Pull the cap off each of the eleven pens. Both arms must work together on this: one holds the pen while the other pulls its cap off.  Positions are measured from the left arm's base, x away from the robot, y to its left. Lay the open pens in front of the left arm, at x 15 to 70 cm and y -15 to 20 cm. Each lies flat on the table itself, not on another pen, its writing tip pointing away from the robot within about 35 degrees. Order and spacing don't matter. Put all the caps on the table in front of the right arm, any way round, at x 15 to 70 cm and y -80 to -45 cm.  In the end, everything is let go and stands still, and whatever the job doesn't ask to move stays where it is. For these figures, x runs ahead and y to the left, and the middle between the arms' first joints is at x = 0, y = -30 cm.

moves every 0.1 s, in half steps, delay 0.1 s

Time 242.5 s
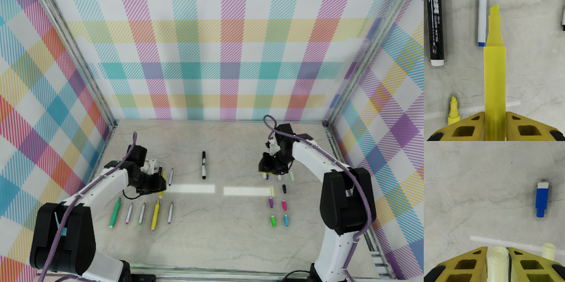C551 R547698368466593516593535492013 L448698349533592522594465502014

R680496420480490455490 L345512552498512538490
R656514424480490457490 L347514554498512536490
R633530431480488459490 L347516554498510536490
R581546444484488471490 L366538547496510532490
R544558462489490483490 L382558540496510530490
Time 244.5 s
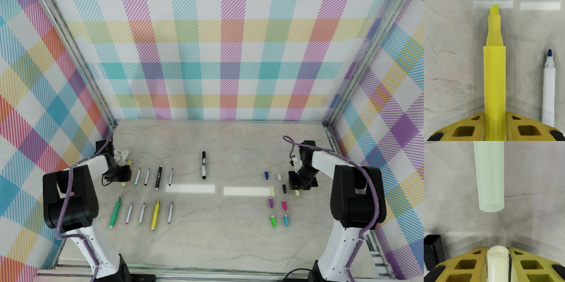C551 R583717356497600503600503494013 L402714373500594534600502497014

R509502479492498498490 L503536474486500499490
R509502479494498498490 L503536474486500497490
R509502481494498498490 L503536474486500497490
R509502479494498498490 L503536474486500499490
R509502479492498498490 L501536474486500499490
R509502479492498498490 L501536474486500499490
R507502480492498498490 L503534474486500497490
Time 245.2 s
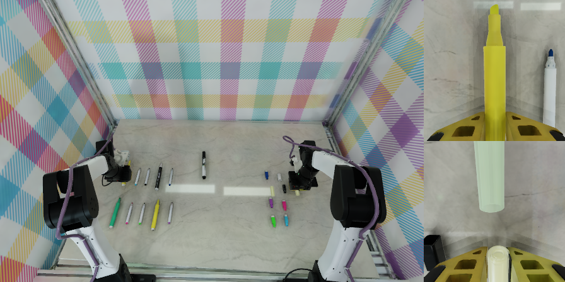C551 R583717356497600503600503494013 L402715373499594534600502497014

R509502481494498498490 L503534474486500497490
R509502481494500498490 L503534474486500499490
R509502481494498498490 L501534474484500499490
R509502479492498498490 L501534474484500499490
R509502479492498498490 L503534474486500497490
R509502479492500498490 L503534474486500497490
R509502479492500498490 L503534474486500497490
R509502481494500498490 L501534474484500499490
R509502481494500498490 L501534474484500499490
R509502481494500498490 L501532474486500499490
R507502480492500498490 L503526476488500499490
R509502479492500498490 L503524478488500499490
R507502482494500498490 L501522478488500499490
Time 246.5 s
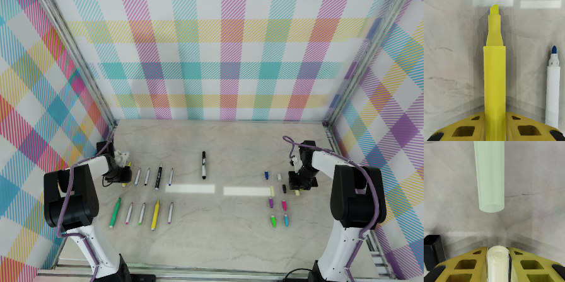C551 R583717356497600503600503494013 L402716373500594533600502497014

R507502484494500498490 L501522480490500499490
R507502484494500498490 L501522480488500499490
R509494485496500498516 L501514482492500498527
R509486489500500498516 L501506486494500498527
R510464495506500498514 L498474492502500502521
R510442503514500495500 L496444500510500503500
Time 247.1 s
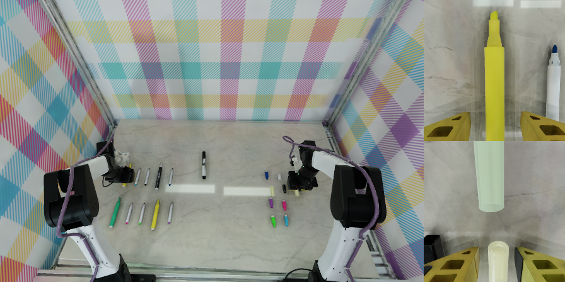C551 R583717356497600503600503494028 L402716373500595533600502497039

R509410510524500495500 L515402511522500505500
R507380516534500494500 L535368520532500506500
R456372510523500511500 L585388522526498503500
R406378501505500526500 L631428519516498495500
R371402491486500539500 L659474516503496490500
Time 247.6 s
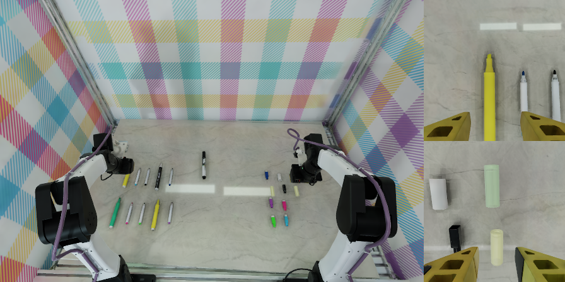C551 R583705360499599517600502495028 L404700377496588547600506497039

R353414482477498549500 L657496512497492488500
R372438469476502541500 L647496516497486488500
R396462459478504533500 L643494522497484488500
R432478460481504521500 L644498526495482490500
R460480472487504515500 L643506520492482492500
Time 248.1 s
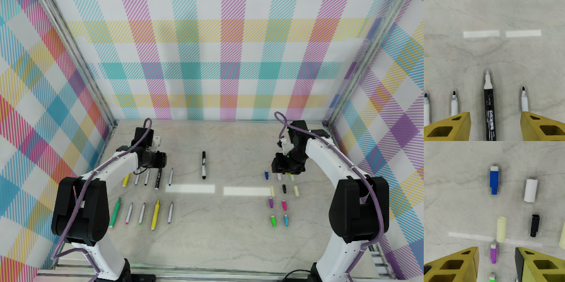C551 R559691361478597512598522498028 L443695382505586551600499492039

R483480481491504511500 L641510517488484495500
R489480487492504508500 L639510515486484495500
R491480488494504506500 L637516511486484497500
R491480490496502506500 L635522507484484499500
R491482490496502506500 L608548498480484505500
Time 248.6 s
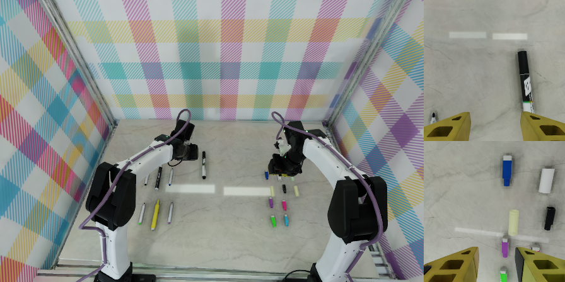C551 R557690360476597510597524496028 L475694388510586550599491494039

R491482490496502506500 L580572492477486511500
R491482490496502506500 L529590482473486515500
R491482488496502506500 L495596478473488519500
R491482488496500506500 L481568477479490515500
R491482490496500506500 L483536483487494513500
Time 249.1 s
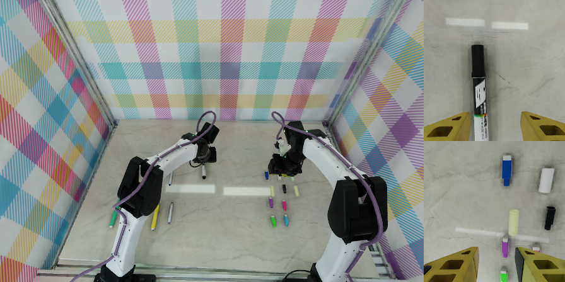C551 R557690360476597510597525495028 L490706389506591541600493499039

R491482490496500506500 L487514491492494508500
R491482488496500506500 L490510493494496508500
R491482488496500506500 L490510493494496506500
R491482490496500506500 L490510493494496508500
R491482490496500506500 L490510493494496506500
R491482490496500506500 L490510493494496506500
R493482490496500506500 L490510493494496506500
R491482490496500506500 L490510493494496506500
R493484490496500504500 L492510492494496506500
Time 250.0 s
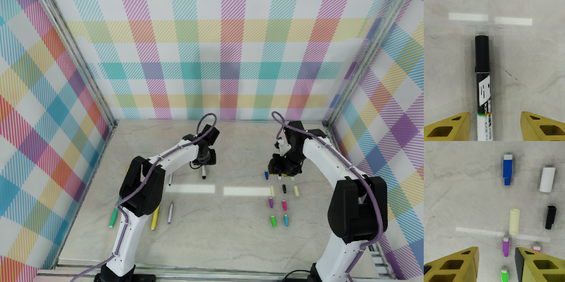C551 R557690359476597510597525495028 L490708388505592539600495500039

R495486490 L492510492494496506500
R496486492 L494510494496498506500
R496486492 L494512494496498506500
R496486494 L496512496496498504500
R496486494 L496512496
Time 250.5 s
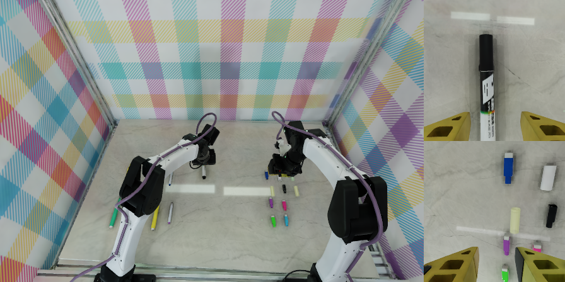C551 R556690359475596509597525495028 L489707388503592539600496501039

R496486494 L498512496
R496486494 L496512496
R496486492 L498512496
R496488494 L498512496
R496490494 L498512496
R496490494 L496512496
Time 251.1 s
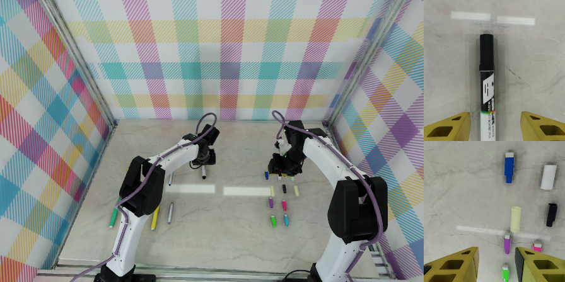C551 R556689359475596509597525495028 L489707388503592539600496501039

R496490494 L496512496
R496490496 L498510496
R496492496 L498508496
R496490496 L498508496
R496492496 L498508496
R496492496 L494512496496500504500
R496492496 L492518494496500506500
R496492496 L490522493494500506500
R496492496 L490526493494500506500
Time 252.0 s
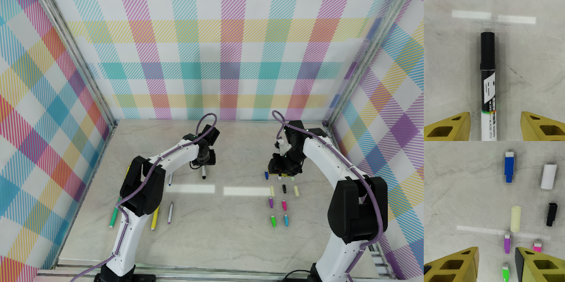C551 R556689359475596509597526495028 L488708387502592538600497502039

R496492496 L490530493494500508500
R498494496 L489530491494500508500
R498496496 L489532491492500508500
R500496498 L489532491492500506500
R500496500 L489532491492500506500
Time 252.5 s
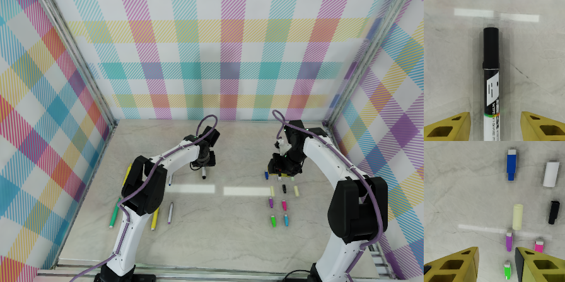C551 R556689358474596508596527495028 L488711387501593537600499502039

R500496500 L491530490492500506500
L491530490492500506500
L491528490494500506500
L491528490494500506500
L491526490494500506500
